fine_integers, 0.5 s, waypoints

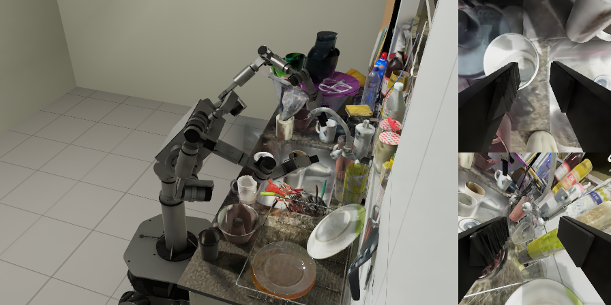R 724 -234 263, 59 77 -25, 65 -27 71, 65. L 794 347 131, 44 -2 -90, -14 -99 -5, 39. Base. Head -2 42. Camera 680 -1624 1236, -17 81 -56, 98 20 0
72427,-23438,26291,-15647,-18670,-18946,6472,79436,34687,13096,-30332,2242,-7111,3856,0,0,0,-359,7341

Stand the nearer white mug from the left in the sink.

72425,-23443,26290,-15668,-18665,-18946,6432,81910,33943,9208,-30301,2416,-7113,3850,0,0,0,-353,7338
